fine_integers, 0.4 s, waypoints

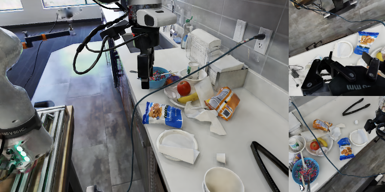R 414 -46 271, -1 -11 -99, 37 92 -10, 89. Camera 299 -532 564, 17 81 -56, 97 -23 -3
41374,-4606,27106,5966,30713,-1680,8860

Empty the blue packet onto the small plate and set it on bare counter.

50419,5760,15581,7503,29539,-467,8860
